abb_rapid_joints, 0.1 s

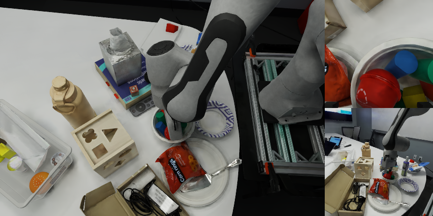R joints 1 17 15 -148 36 156 14, 389 131 100, -15 28 -95, 20 -93 -31, 74. Camera 410 420 777, 2 -45 -89, -100 -5 1
MoveAbsJ [0.7,16.8,15.1,-147.8,36.1,155.7,13.5], vmax, fine, tool0;
g_MoveTo 74.0;

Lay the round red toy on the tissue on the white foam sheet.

MoveAbsJ [0.8,18.0,15.3,-147.6,36.6,157.0,13.2], vmax, fine, tool0;
g_MoveTo 73.8;
